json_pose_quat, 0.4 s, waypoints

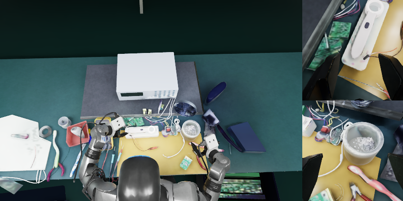R 228 -272 153, 74 34 -58, 37 -93 -6, 82. L 311 105 127, 26 -63 -73, -92 -39 0, 49. Camera 22 -18 1067, 43 -2 -90, -4 -100 0
{"right": {"position": [0.228, -0.272, 0.153], "rotation": [0.114, -0.876, -0.155, -0.442], "gripper": 0.082}, "left": {"position": [0.311, 0.105, 0.127], "rotation": [0.204, 0.777, -0.513, 0.303], "gripper": 0.049}}

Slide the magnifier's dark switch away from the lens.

{"left": {"position": [0.332, 0.029, 0.099], "rotation": [0.213, 0.697, -0.647, 0.224], "gripper": 0.048}}
